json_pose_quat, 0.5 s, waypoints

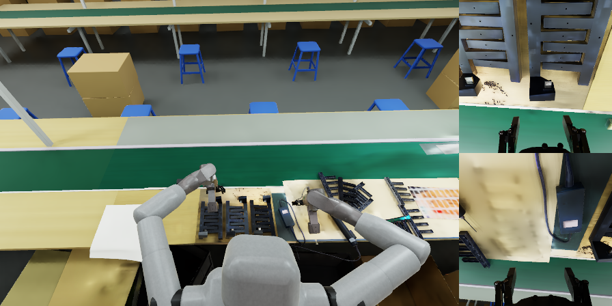R 480 -310 162, 43 -8 -90, 0 100 -9, 70. L 573 137 125, 22 -8 -97, -3 100 -9, 63. Camera -96 54 1217, 66 0 -75, -1 -100 -2
{"right": {"position": [0.480, -0.310, 0.162], "rotation": [0.223, -0.008, 0.974, -0.043], "gripper": 0.070}, "left": {"position": [0.573, 0.137, 0.125], "rotation": [0.110, -0.018, 0.993, -0.041], "gripper": 0.063}}

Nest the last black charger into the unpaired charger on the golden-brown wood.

{"right": {"rotation": [0.223, -0.008, 0.974, -0.044]}, "left": {"position": [0.577, 0.137, 0.161], "rotation": [0.114, -0.014, 0.992, -0.041], "gripper": 0.070}}
